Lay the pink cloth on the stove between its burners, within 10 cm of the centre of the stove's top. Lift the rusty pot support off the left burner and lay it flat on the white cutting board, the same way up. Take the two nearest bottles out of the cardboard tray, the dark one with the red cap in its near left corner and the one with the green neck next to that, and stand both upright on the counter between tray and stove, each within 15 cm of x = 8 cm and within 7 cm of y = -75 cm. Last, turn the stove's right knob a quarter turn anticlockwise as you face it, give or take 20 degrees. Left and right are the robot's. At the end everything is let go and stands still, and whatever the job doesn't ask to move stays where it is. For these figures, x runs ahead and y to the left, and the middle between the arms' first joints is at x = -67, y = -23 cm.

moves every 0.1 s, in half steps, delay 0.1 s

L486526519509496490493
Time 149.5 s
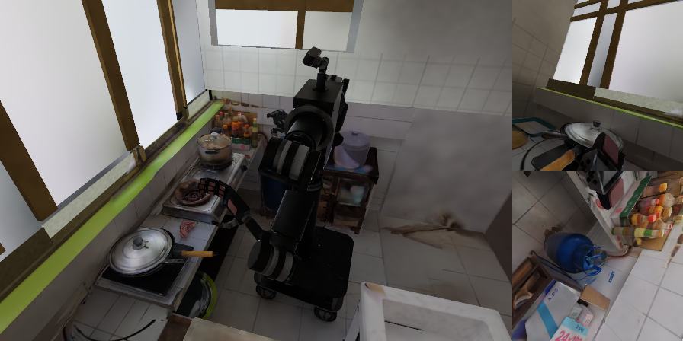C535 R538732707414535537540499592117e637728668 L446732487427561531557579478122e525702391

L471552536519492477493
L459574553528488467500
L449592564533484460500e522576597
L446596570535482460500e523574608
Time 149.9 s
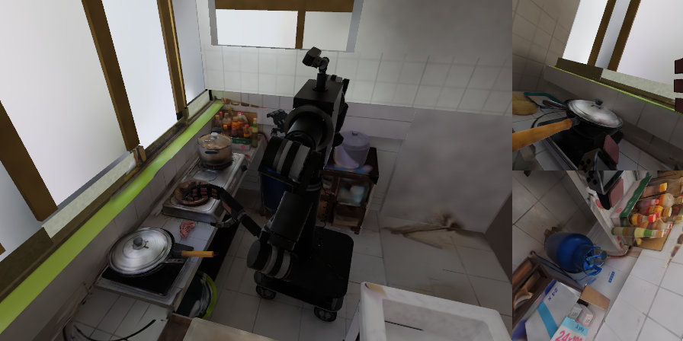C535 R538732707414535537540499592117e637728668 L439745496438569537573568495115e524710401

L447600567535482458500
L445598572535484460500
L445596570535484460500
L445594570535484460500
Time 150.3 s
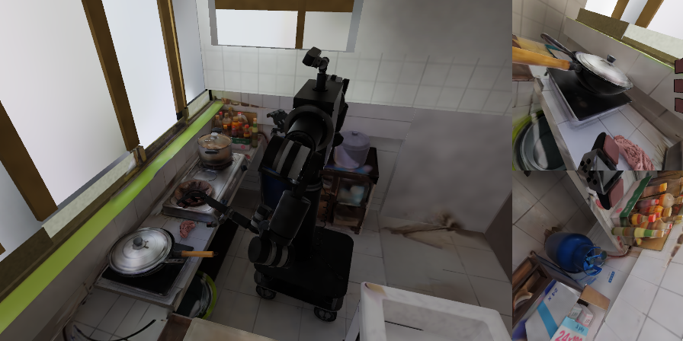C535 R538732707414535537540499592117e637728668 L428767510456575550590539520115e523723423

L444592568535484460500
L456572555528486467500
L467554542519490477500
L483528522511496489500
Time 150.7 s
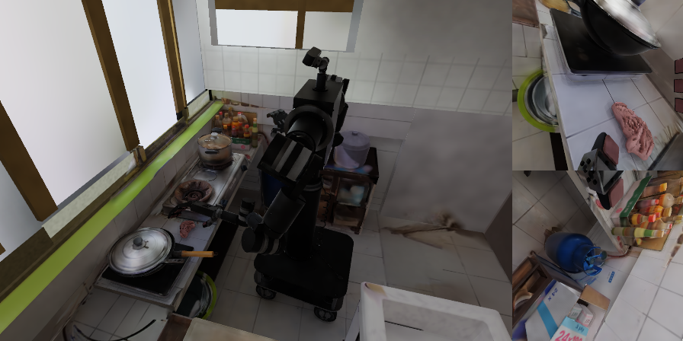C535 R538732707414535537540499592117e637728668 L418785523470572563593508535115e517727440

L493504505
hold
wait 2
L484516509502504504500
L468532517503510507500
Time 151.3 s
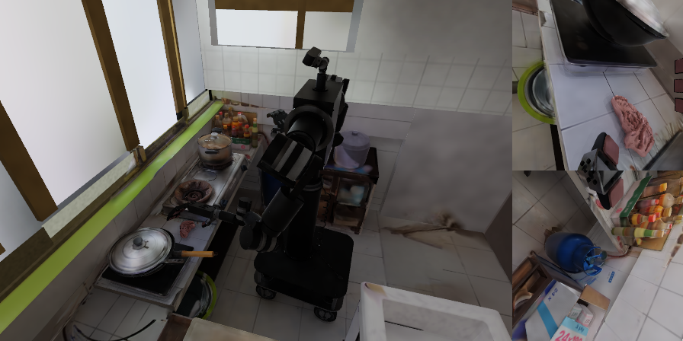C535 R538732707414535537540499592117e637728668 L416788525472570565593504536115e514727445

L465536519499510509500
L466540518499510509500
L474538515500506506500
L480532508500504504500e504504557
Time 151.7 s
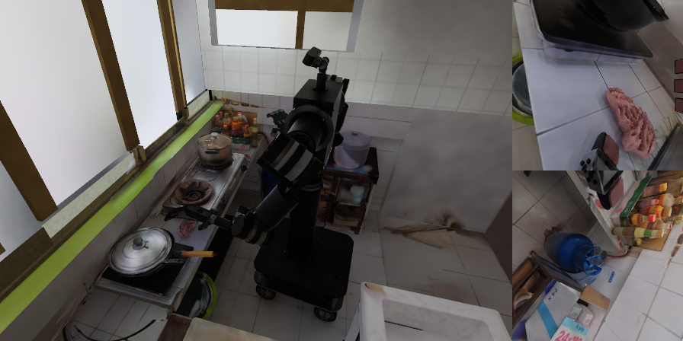C535 R538732707414535537540499592117e637728668 L410797529473568569595508530115e506726452

L489528509e515504557
L493530503
L495516504
hold
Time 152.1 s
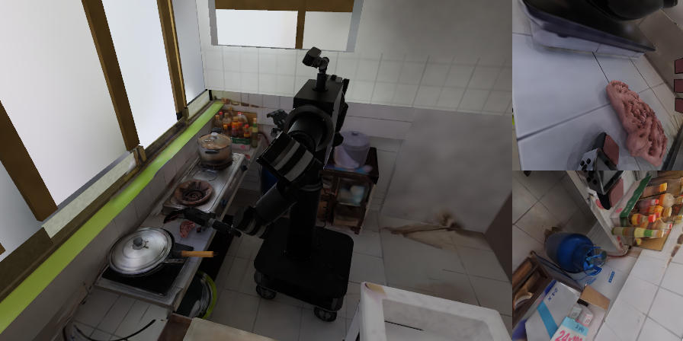C535 R538732707414535537540499592117e637728668 L407803530473567569595509529115e506727462

hold
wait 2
L500500500500500500492
L500500500500500500492
L500500500500500500484
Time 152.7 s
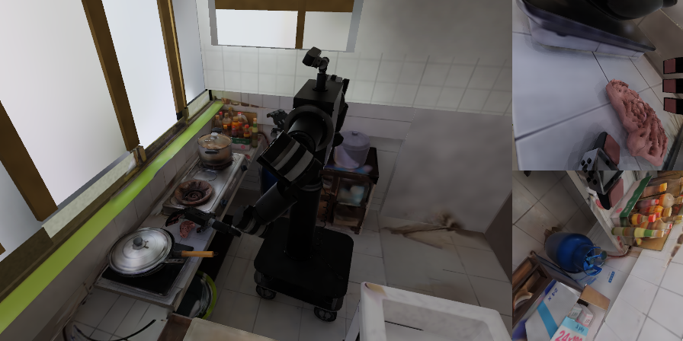C535 R538732707414535537540499592117e637728668 L407803530473567569595510528107e506727463

L500500500500500500484
L500500500500500500484
L500500500500500500484
L500500500500500500484
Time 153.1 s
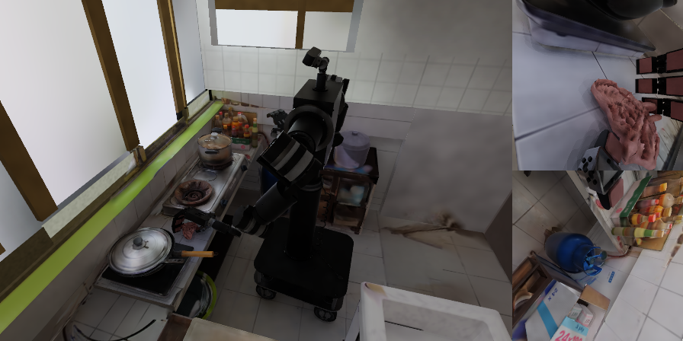C535 R538732707414535537540499592117e637728668 L407803530473567569595510528073e506727463

L500500500500500500484
L500500500500500500484
L500500500500500500484
L500500500500500500496
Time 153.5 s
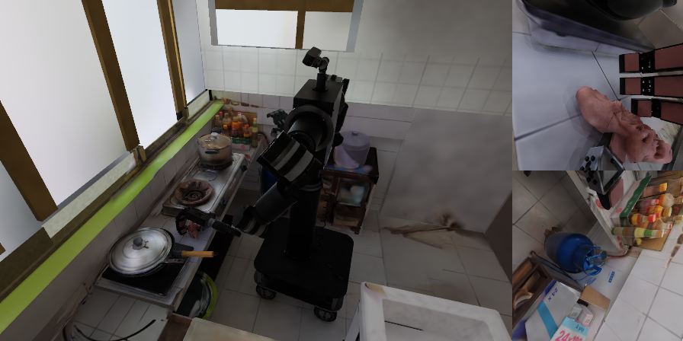C535 R538732707414535537540499592117e637728668 L407803530473567569595510528037e506727463

L500500500500500500491
hold
hold
hold
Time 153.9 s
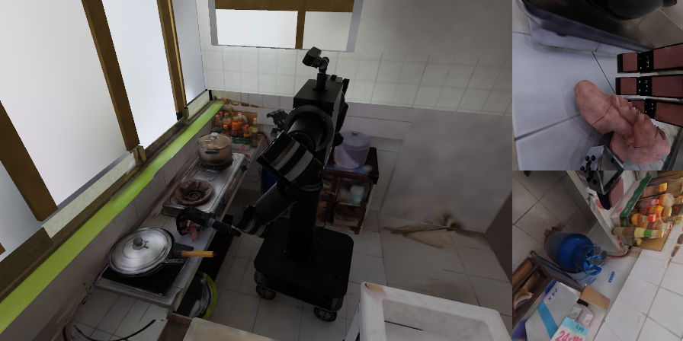C535 R538732707414535537540499592117e637728668 L407803530473567569595510528031e506727463

hold
hold
hold
hold
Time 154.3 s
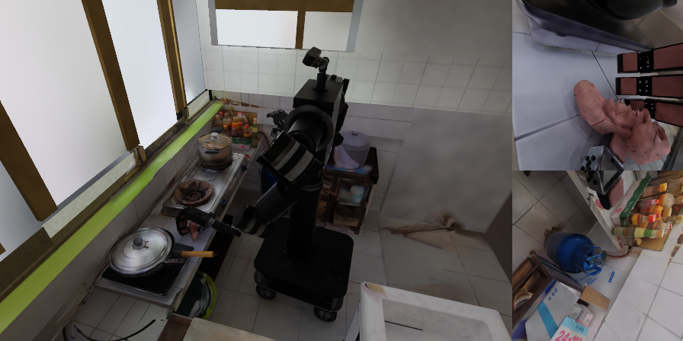C535 R538732707414535537540499592117e637728668 L407803530473567569595510528031e507727462

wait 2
L500476500
L503454501
L508434499502502499500
L514422498501504497500e543506441
L517420499502506499500e549504452
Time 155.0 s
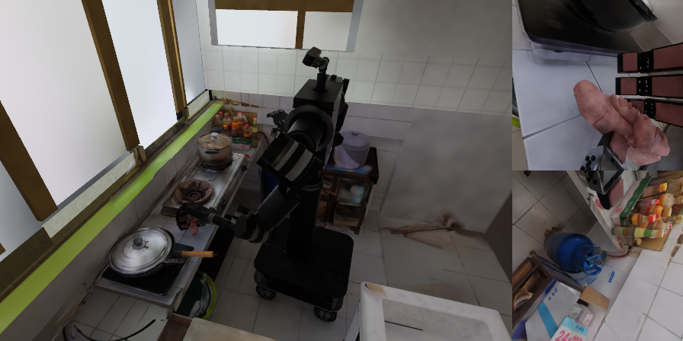C535 R538732707414535537540499592117e637728668 L408792531474568569596510527031e510727453

L519426499502506499500
L510460498
L501490497
hold
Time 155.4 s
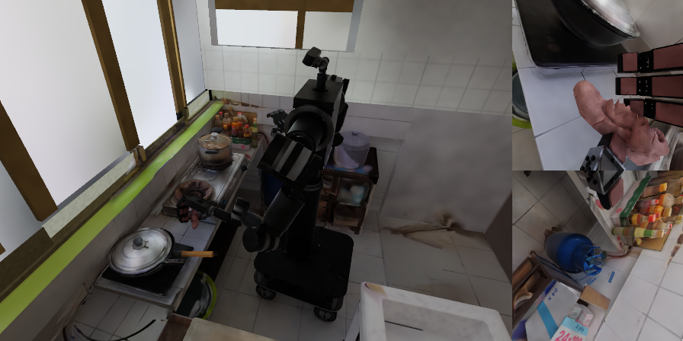C535 R538732707414535537540499592117e637728668 L411780531477567570597509524031e517728446

hold
L515480522497506508500
L531462544493512516500
L543456578493518514500
L547454604492522512500
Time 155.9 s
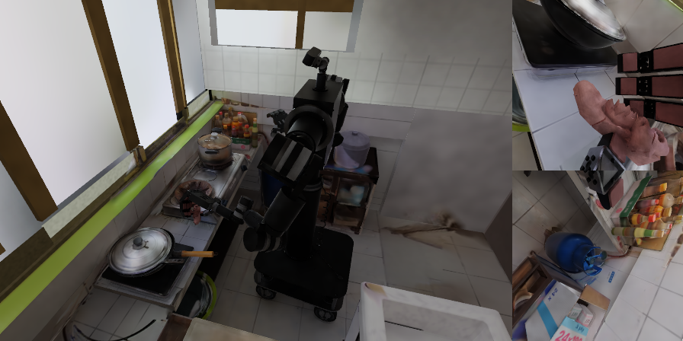C535 R538732707414535537540499592117e637728668 L415775538476568569597516517031e518728447

L540464620494522502500
L532478625496520495500
L526484628499518492500
L523488631499518487500
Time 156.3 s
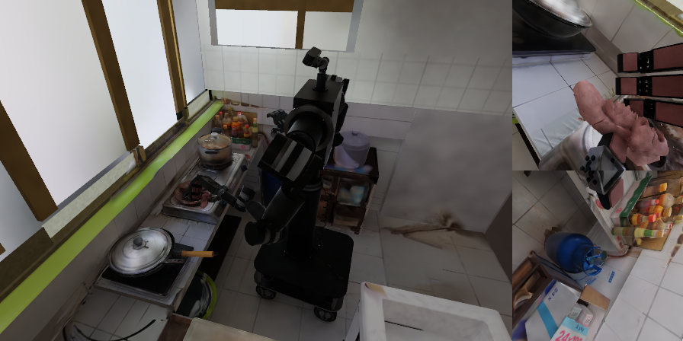C535 R538732707414535537540499592117e637728668 L423769563487571569598518500031e519729460

L521492630498516486500
L520494628497516486500
L518496622492514486500
L514500618489512485500
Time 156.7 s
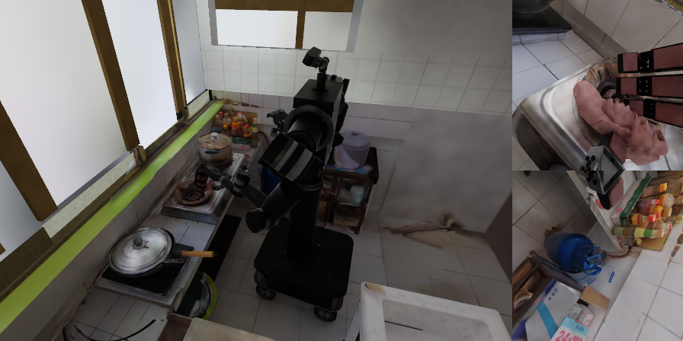C535 R538732707414535537540499592117e637728668 L428768590502575566599508487031e520724483

L512506614487510484500
L507508607483510485500
L508512603483510485500
L503514598483508485500
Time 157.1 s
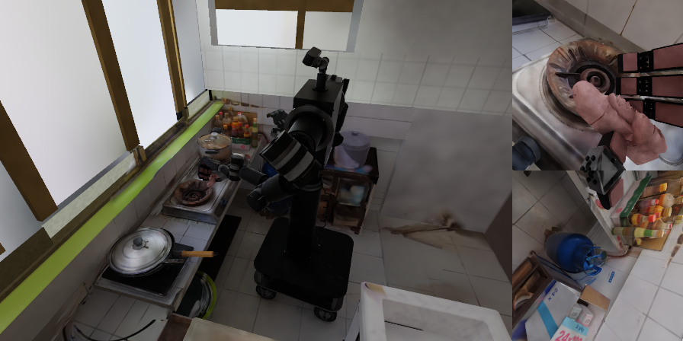C535 R538732707414535537540499592117e637728668 L430771613516581556598494480031e517710511

L496522569488504492500
L488528539496502500500
L483522511
L470512495495500504500e466484506
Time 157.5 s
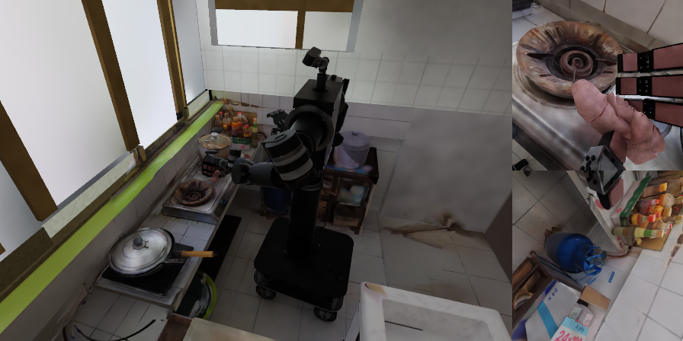C535 R538732707414535537540499592117e637728668 L433776627524582552596486477031e502697521

L471500492495500504500e482490503
L491498499
hold
hold
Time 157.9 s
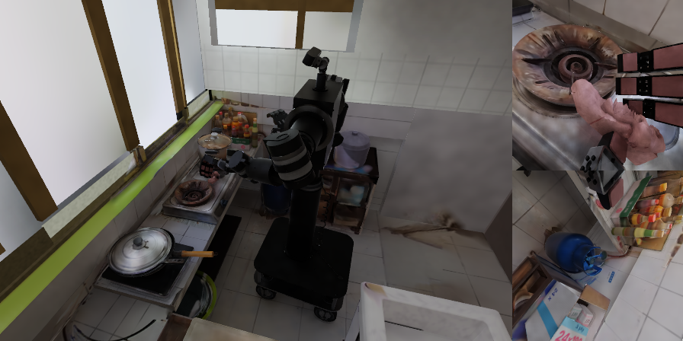C535 R538732707414535537540499592117e637728668 L429777626523584550596487477031e498695522

hold
hold
hold
hold
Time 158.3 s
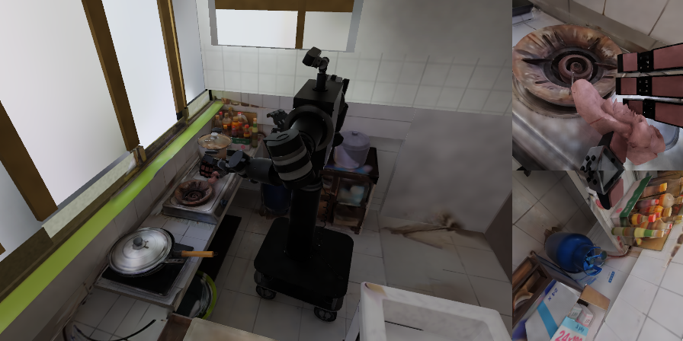C535 R538732707414535537540499592117e637728668 L429777626523584550596487477031e498695522

L510500503503496497500
L520500507508492493500
L525502509509492490500
L525500509506492489500
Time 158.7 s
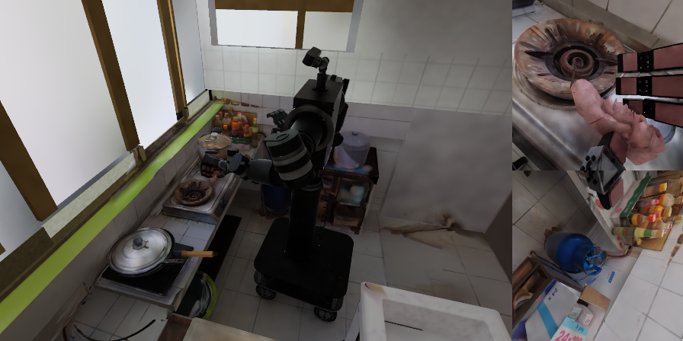C535 R538732707414535537540499592117e637728668 L432776627524581553597485480031e499696522

L523500508506492489500
L523502508508492488500
L513500505504496494500
L504500500
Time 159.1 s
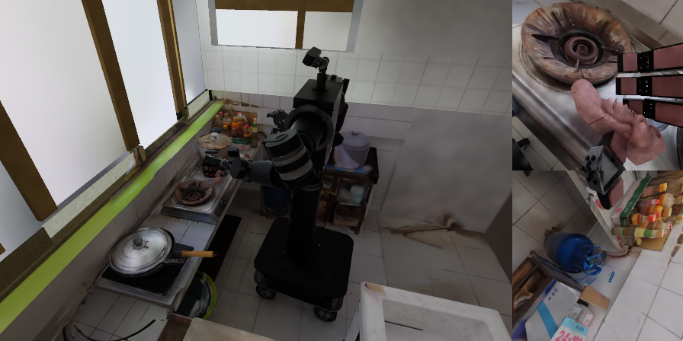C535 R538732707414535537540499592117e637728668 L436776628527577558596479484031e501697522

hold
hold
hold
hold
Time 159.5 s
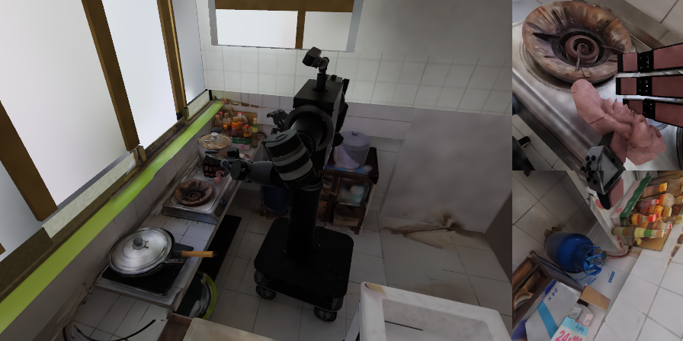C535 R538732707414535537540499592117e637728668 L437776628527577559596478484031e502697522

L500500500500498500540
L500500500500500500540
L501500502501500502526
L500502500500498500512
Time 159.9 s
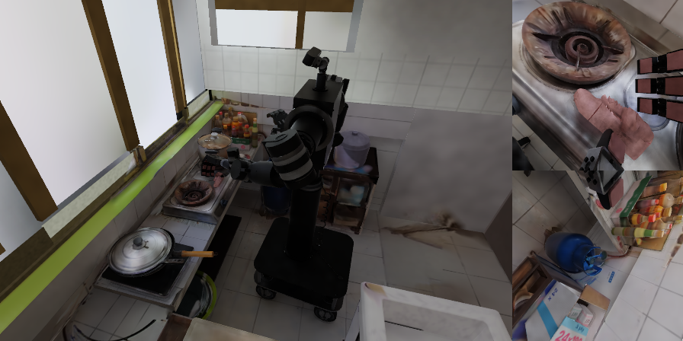C535 R538732707414535537540499592117e637728668 L437777628527576559596478485075e502697522

hold
hold
hold
hold
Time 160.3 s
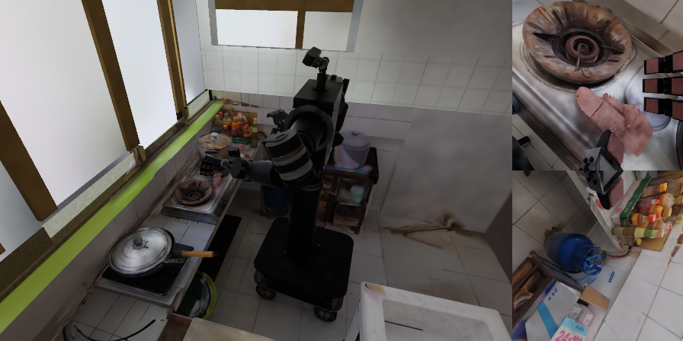C535 R538732707414535537540499592117e637728668 L437777629526577559596478485083e502697522

hold
L502484484
L504470468505502502500
L490480461508496499500e578520494
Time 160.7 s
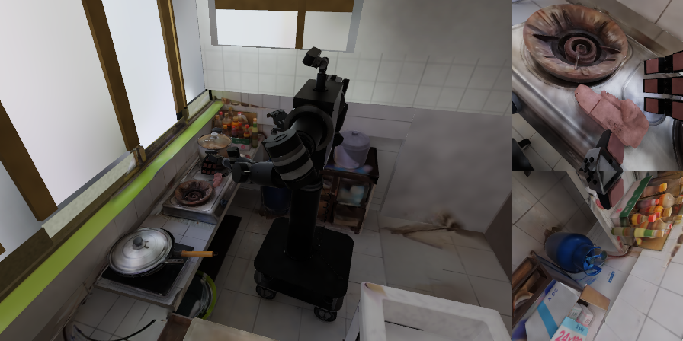C535 R538732707414535537540499592117e637728668 L440774630527577558596480482083e505697522

L471502445502492499500e549514493
L481516460498494496500e520508496
L499506492
hold
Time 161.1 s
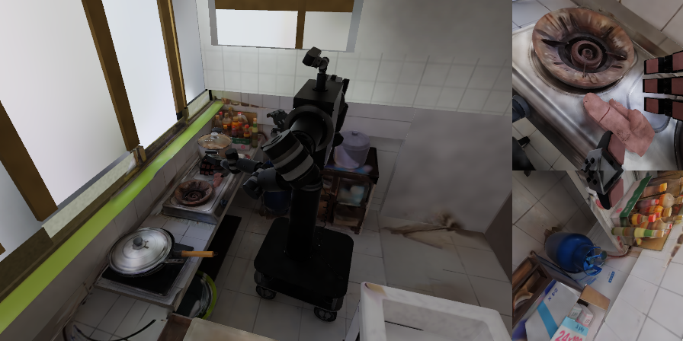C535 R538732707414535537540499592117e637728668 L437773624526575560596479484083e513699521

hold
L498494484501502502500
L496478463498500501500
L494464433493500503500
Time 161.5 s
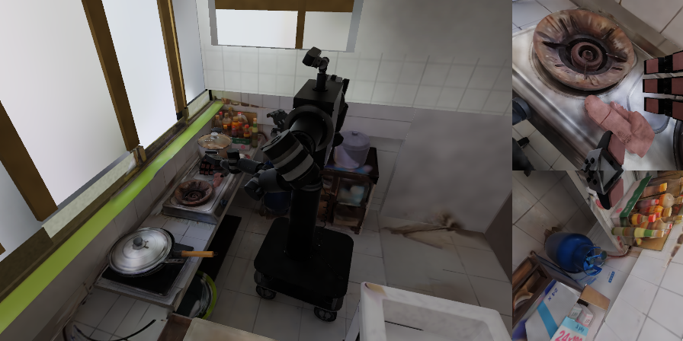C535 R538732707414535537540499592117e637728668 L437772622527574561596479483083e516702519

L471460397496506512500e544576423
L453468366501510517500e510602371
L451490369502510516500
L448496379505510513500
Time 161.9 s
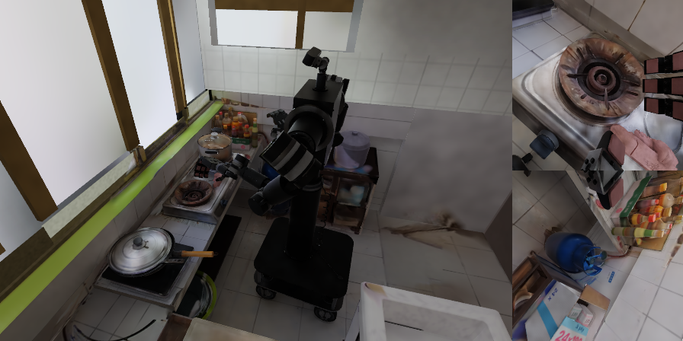C535 R538732707414535537540499592117e637728668 L430765602524576560597486478083e519716501

L449496381507510512500
L450496382507510512500
L459496406505508511500
L469498429501506508500
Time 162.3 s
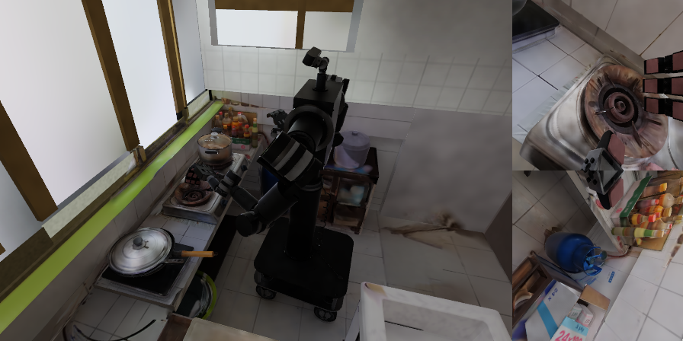C535 R538732707414535537540499592117e637728668 L420764578522575563596496471083e507725470

L485500463
L495500489e485496480
Le493498492
hold
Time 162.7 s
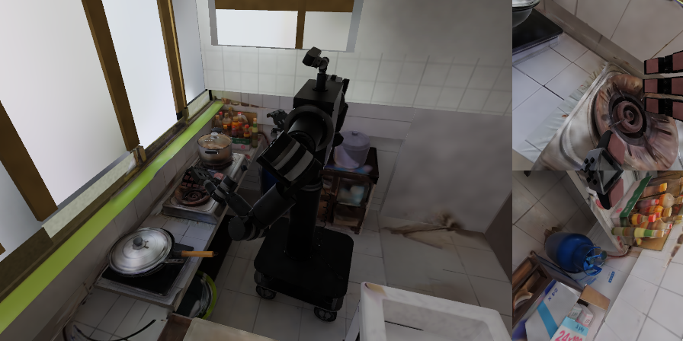C535 R538732707414535537540499592117e637728668 L417764571522575563595499469083e500724459

hold
hold
L528500516504496498508
L557500533505492496508
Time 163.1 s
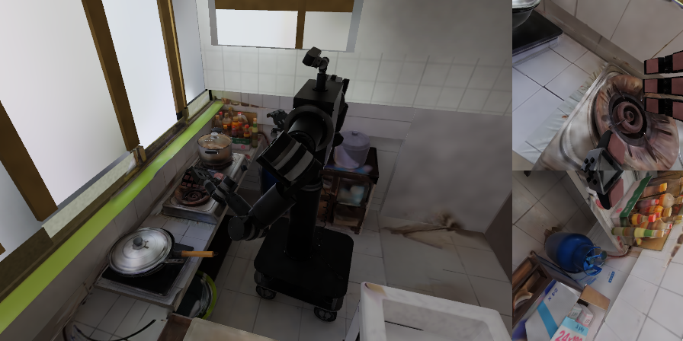C535 R538732707414535537540499592117e637728668 L418764572521575563595499469086e503724460

L585502549508488493500
L600502559510486492500
L607502560509486490500
L607502560509486490500
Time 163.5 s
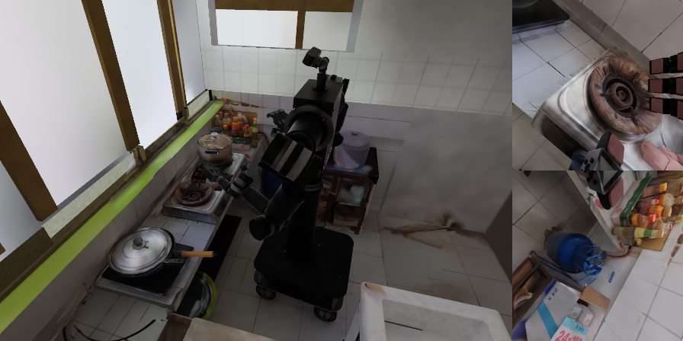C535 R538732707414535537540499592117e637728668 L435764582518570569598496478090e526727475

L608502562509486490500
L608502562507486491500
L605500561508484493500
L606500563510484492500
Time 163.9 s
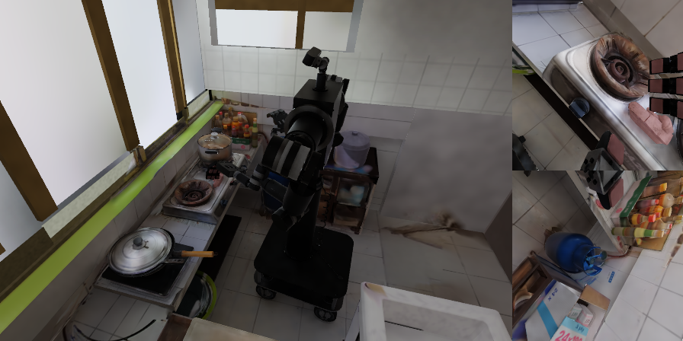C535 R538732707414535537540499592117e637728668 L457764594514565574599492489090e549722489

L587528555508488493500
L565556547506492493500
L528574532
L498580520
